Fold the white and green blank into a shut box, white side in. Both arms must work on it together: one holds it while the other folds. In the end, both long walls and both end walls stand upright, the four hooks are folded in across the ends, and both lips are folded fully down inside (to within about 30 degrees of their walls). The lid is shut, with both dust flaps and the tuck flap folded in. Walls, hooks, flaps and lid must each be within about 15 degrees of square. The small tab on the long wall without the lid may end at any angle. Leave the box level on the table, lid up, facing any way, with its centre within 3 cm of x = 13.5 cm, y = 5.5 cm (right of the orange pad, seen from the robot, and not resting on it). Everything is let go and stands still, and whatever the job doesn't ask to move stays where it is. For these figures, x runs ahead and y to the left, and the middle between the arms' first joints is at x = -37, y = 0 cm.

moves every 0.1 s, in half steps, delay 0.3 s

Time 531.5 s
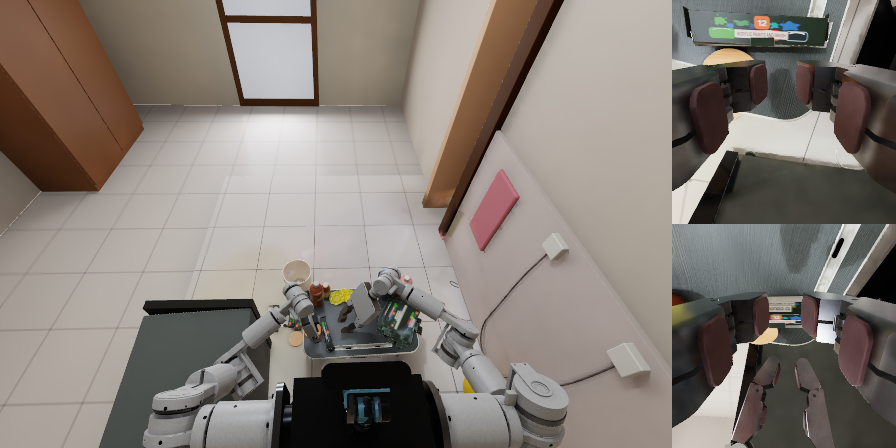C549 R520860392456589487525498403042e622757345 L488864381519598496527491404038e415776326

R491508496
R483516493
R481518490
R488510493499500497500
R488510493
R483516493
R484516491501500498500
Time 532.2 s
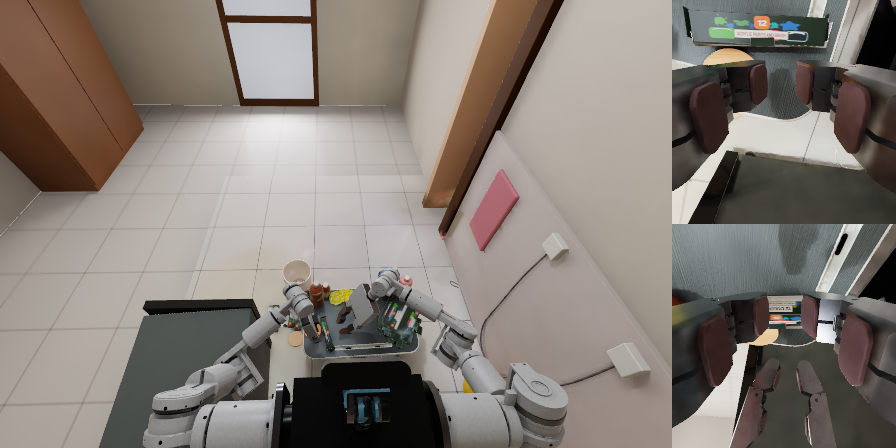C549 R517863391456589487524497403043e620757344 L488864381519598496527491404038e415776326

R486512492
R487510495501500498500
R487510495e476504494
R490510493499500497500e478504495
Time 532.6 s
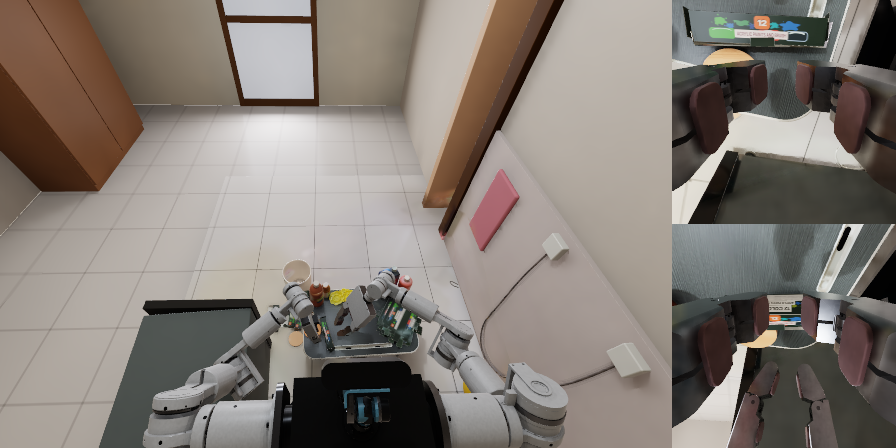C549 R515865390457589487524498403043e617758344 L488864381519598496527491404038e415776326

R488508493
R489508495
R493508497
R494506498
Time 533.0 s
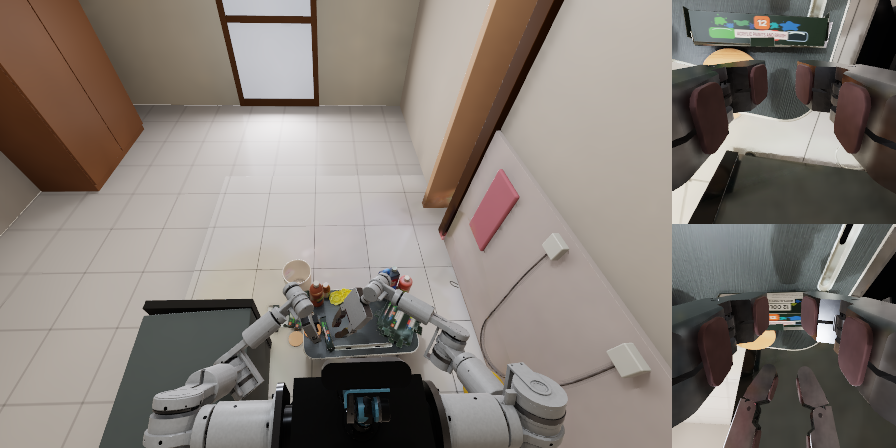C549 R512867389458590487524497403043e613758343 L488864381519598496527491404038e415776326

R494506498
R496506498501498498500
R497506497
R496506498
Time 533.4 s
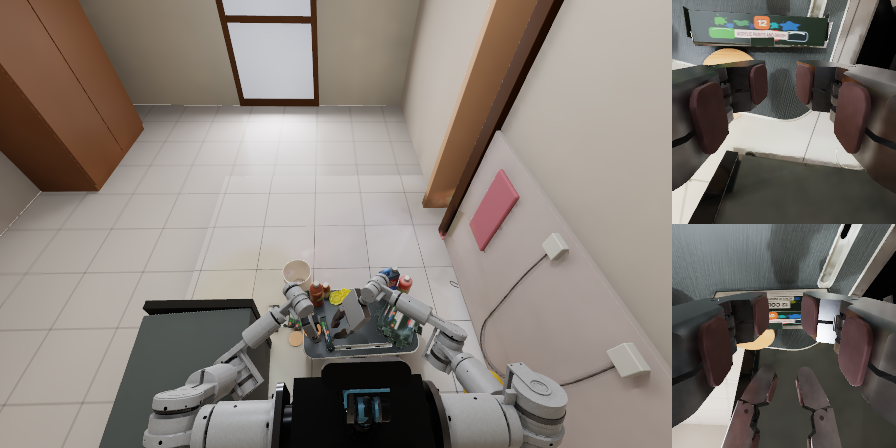C549 R511869388458590487524497403043e611758343 L488864381519598496527491404038e415776326

R496506498
R496506498
R496504498
R498504499
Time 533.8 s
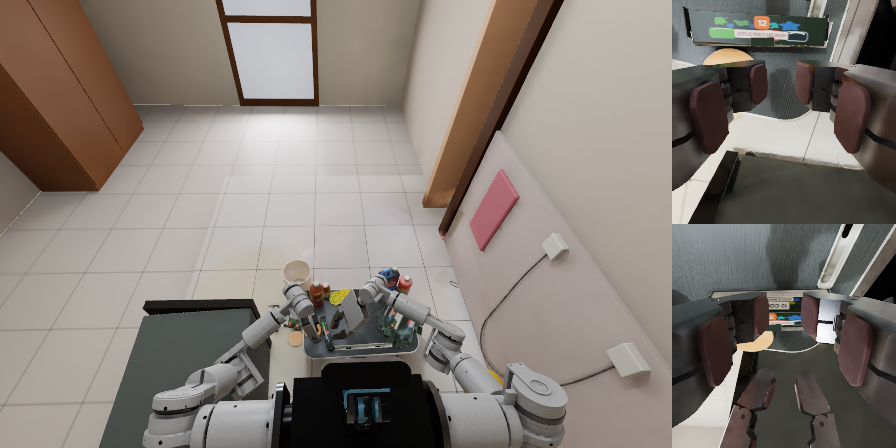C549 R510870388459590487524497403043e610758342 L488864381519598496527491404038e415776326

R498504499
R498504499
R496504498
R496504498
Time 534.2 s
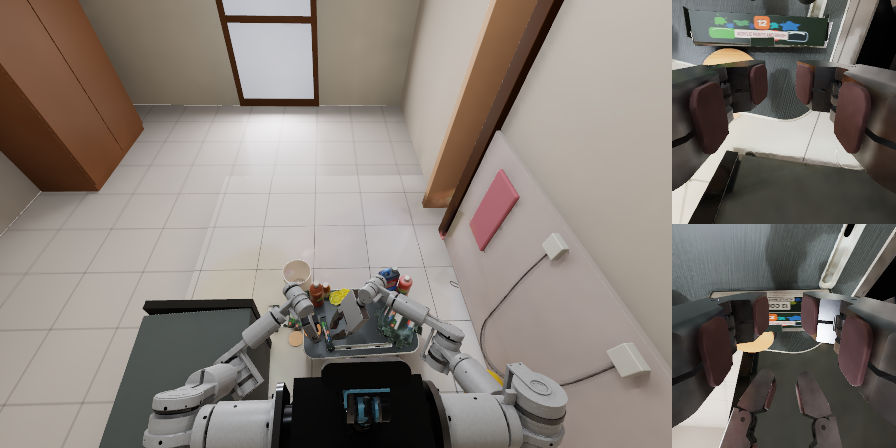C549 R510871388459590487524497403043e609758342 L488864381519598496527491404038e415776326

R498504499e504494506
R498504499e504494506
R503506499
R499504497
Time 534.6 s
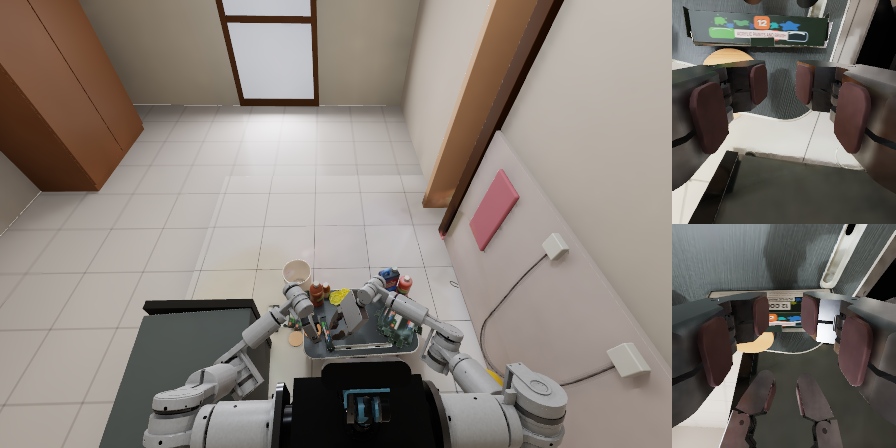C549 R508872387459590486525497403043e608758342 L488864381519598496527491404038e415776326

R498502499
hold
hold
hold
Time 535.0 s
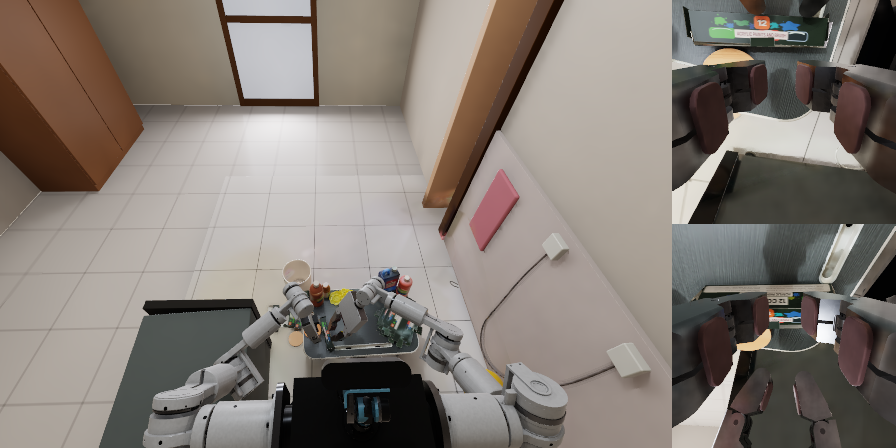C549 R508872387459590487525497403043e608758342 L488864381519598496527491404038e415776326

hold
R500502500
R498504499
R496504498
R496504500
R496504498
hold
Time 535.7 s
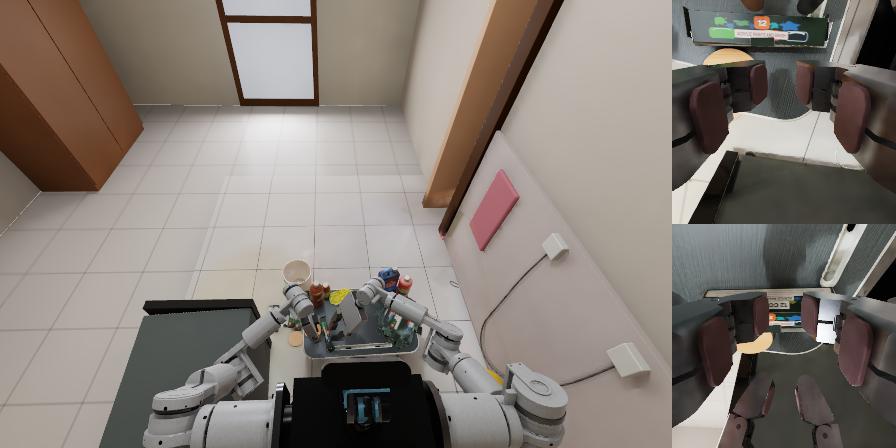C549 R508873388459590487524497403043e608758342 L488864381519598496527491404038e415776326

R498502499
R498504499
R496504498
R496504498
R496504498
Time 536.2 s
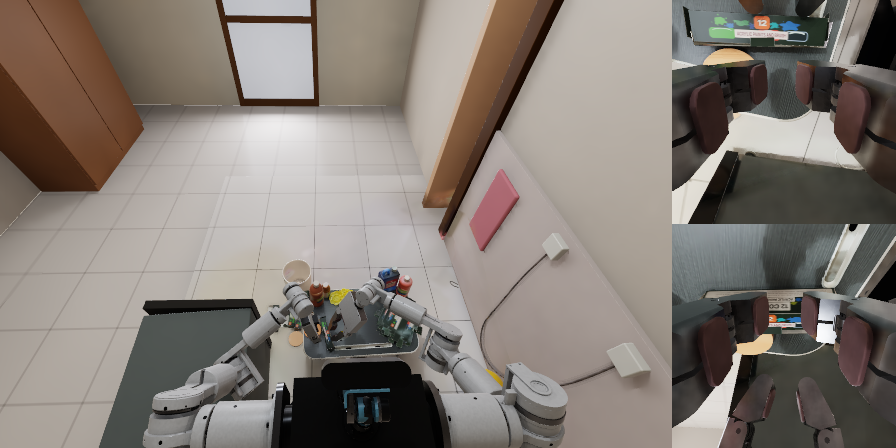C549 R508873388459590487524497403043e607758342 L488864381519598496527491404038e415776326

hold
R500502500e504494506
R502504501e506494507
R504504502
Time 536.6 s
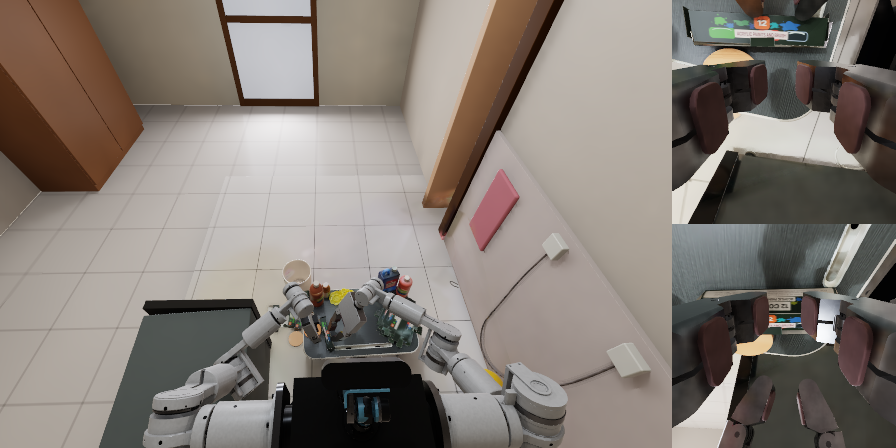C549 R507874387459590487524497403043e606758342 L488864381519598496527491404038e415776326

R500504500
R500504500
R500504500
R500500500
